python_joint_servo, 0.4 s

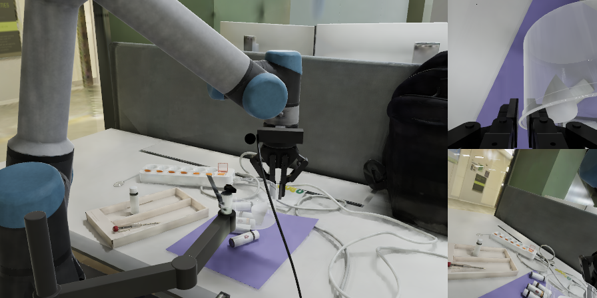R joints -222 -79 116 -126 -93 -247, 446 -233 165, -4 -2 -100, -42 91 0, 7. Camera -352 -606 566, 79 51 -33, 54 -84 0
arm.servo_j([-3.869, -1.377, 2.030, -2.203, -1.616, -4.305])
arm.gripper.move(0.007)

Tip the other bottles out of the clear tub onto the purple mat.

arm.servo_j([-3.871, -1.376, 2.032, -2.208, -1.617, -4.306])
arm.gripper.move(0.000)
